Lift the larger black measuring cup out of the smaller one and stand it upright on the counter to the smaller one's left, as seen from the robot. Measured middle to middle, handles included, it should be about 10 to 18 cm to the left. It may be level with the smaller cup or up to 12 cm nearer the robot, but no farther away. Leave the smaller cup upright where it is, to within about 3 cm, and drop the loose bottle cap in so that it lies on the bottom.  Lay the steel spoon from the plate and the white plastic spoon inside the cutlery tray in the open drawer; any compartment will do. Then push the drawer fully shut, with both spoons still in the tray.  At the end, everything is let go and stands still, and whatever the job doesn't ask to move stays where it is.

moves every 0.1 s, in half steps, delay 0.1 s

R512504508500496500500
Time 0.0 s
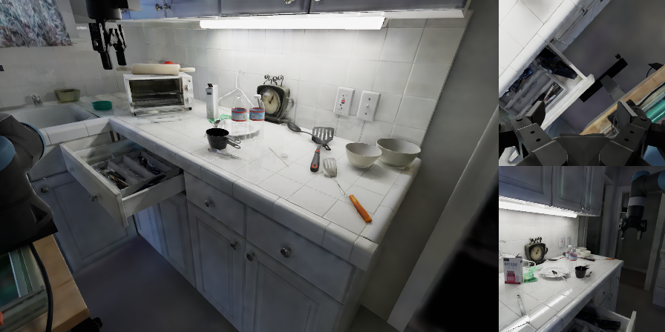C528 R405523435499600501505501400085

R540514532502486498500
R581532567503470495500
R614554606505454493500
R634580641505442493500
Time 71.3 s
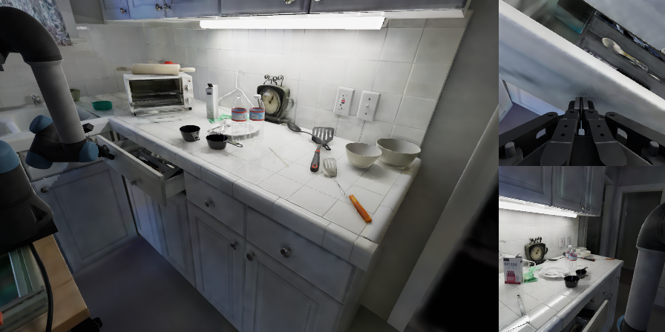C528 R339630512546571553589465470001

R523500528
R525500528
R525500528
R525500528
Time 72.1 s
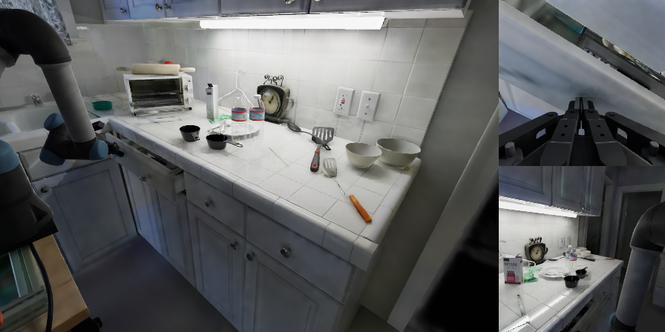C528 R346630520546571553589465470001

R518500521
R518500519
R515500518
R513500516
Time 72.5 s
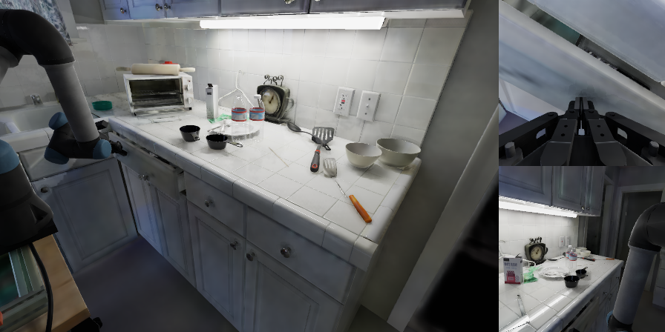C528 R349630523546571553589465470001

R513500516
R511500514
R511500514
R510500512
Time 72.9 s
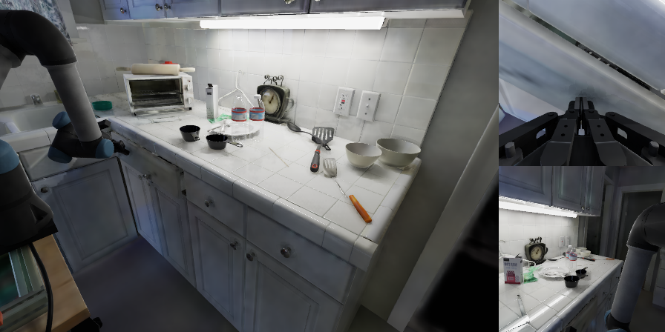C528 R351630525546571553589465470001

R510500510
R508500511
R508500511
R508502511
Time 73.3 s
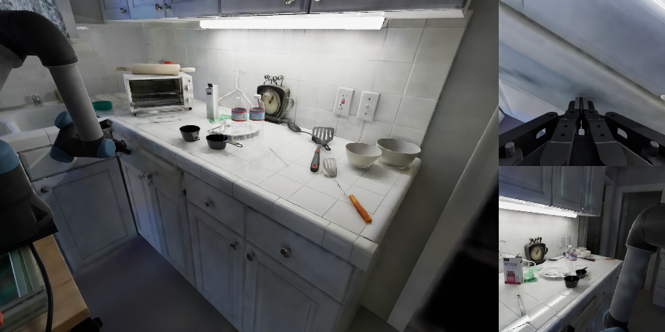C528 R352630526546571553589465470001

R508502509
R507500507
R507500507
R507500507
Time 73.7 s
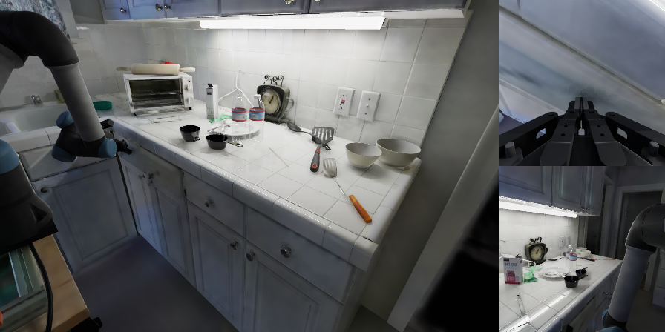C528 R352630527546571553589465470001

R508500509
R507500507
R507500507
R505500507
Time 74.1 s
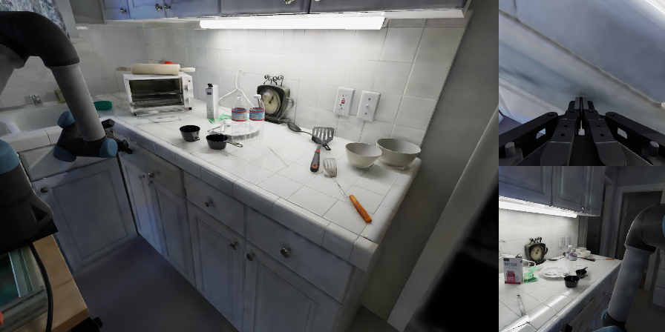C528 R353630528546571553589465470001

R506500509
R505500507
R507500507
R505500507
